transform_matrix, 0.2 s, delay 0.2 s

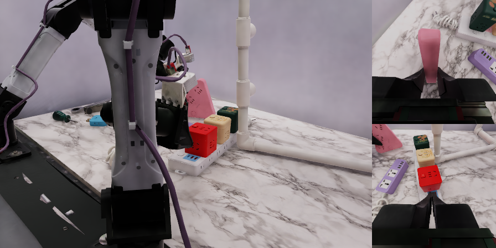R 272 -115 77, 95 5 -32, 5 -100 1, 0. L 541 168 57, 44 -74 -51, -85 -53 2, 30. Camera -208 -612 369, 65 68 -34, 73 -69 0
right matrix: 0.323 0.051 0.945 0.272 0.023 -0.999 0.046 -0.115 0.946 0.006 -0.323 0.077; gripper: 0.000
left matrix: 0.281 -0.851 0.444 0.541 -0.426 -0.525 -0.737 0.168 0.860 0.018 -0.510 0.057; gripper: 0.030

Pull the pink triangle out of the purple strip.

right matrix: 0.302 0.017 0.953 0.270 0.018 -1.000 0.013 -0.123 0.953 0.013 -0.303 0.065
left matrix: 0.288 -0.850 0.442 0.541 -0.424 -0.527 -0.737 0.169 0.859 0.025 -0.512 0.054; gripper: 0.000
